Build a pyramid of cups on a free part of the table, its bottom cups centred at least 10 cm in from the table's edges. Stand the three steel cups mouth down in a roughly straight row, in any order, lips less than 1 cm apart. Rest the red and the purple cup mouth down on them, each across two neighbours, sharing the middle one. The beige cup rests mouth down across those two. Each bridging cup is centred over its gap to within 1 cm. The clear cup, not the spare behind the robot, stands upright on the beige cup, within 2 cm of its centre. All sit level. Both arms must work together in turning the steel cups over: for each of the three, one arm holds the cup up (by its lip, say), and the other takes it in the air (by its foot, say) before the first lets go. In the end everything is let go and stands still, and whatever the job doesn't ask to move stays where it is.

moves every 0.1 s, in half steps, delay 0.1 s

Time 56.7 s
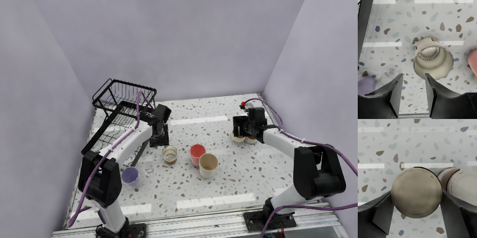C551 R577695386493570571600500510067 L475687359498594535600499508035

hold
hold
hold
hold
R498506500500500500507 L509518515506500497500
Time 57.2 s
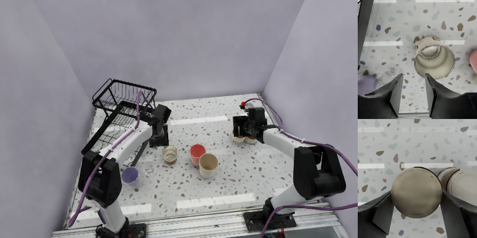C551 R577695386493570571600500510067 L475687358498594534600499508035

R498512502502498502500 L516538528513498493500
R498518500 L514554525511498495500
R500522500 L514556525511498495500
R500514500 L514538525511498495500
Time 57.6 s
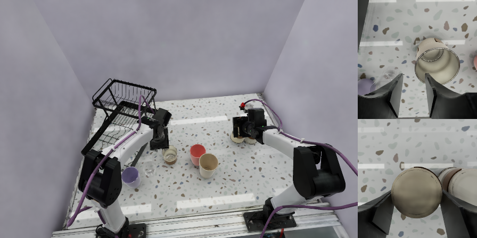C551 R577698385493570571599500510068 L475694358498594534600499508035

R500510504 L510532521508498497500
R502506504 L509526517506498497500
R502508504 L505526512504498498500
R502508500 L505522509
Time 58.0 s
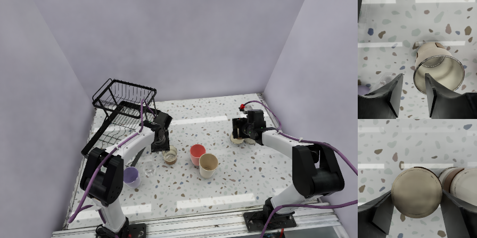C551 R577699385493569572599500510068 L475698358498594535600499508035

R504510500 L503520508502498498500
R504510500 L505516509
R504510502500502502500 L505516509502498498500
R504512502 L505512509
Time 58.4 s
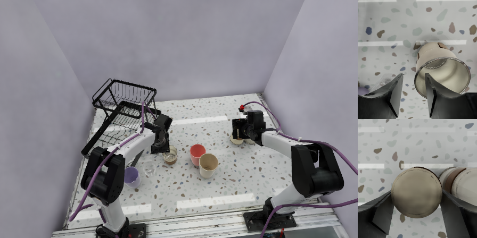C551 R577700385492569572599500511068 L475701357498594533600500508035

R504512500 L505508512
R506512501 L507504513
R506512499 L507502513
R506510501 L507502513
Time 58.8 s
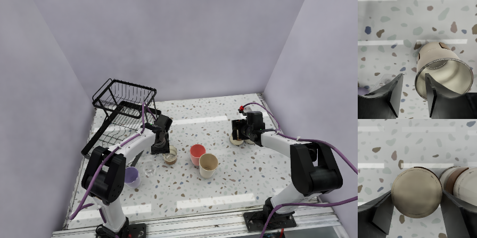C551 R577702385493570571599500511068 L475702357497594533600500508035

R504508500 L507502513
R504504502 L505502511
R504502502 L503500508
R504502502 L503500506
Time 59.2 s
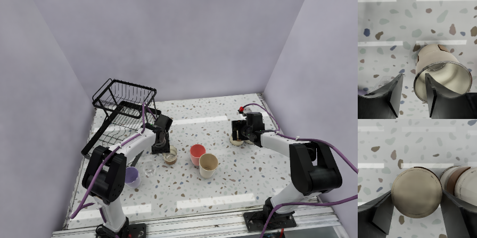C551 R577703385493570571599500511068 L475702358498594534600500508035

R504502502 L502500502
R504502500
hold
hold
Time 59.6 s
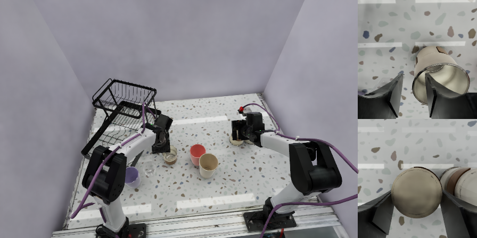C551 R577703385492569572599500511068 L476702359498594535600499508035

hold
R502502498498502500514 L498500498500500500466
R502502498498502500507 L498500498500500500466
R502502498498502500505 L498500498500502500477
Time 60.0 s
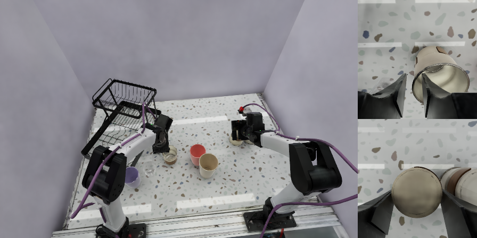C551 R577703385492569572599500511078 L476702359498594535600499509007

L498500496498502502494
L498500496498502500494
L498500496498502500494
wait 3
R503506490494500497500 L495500488494500501494
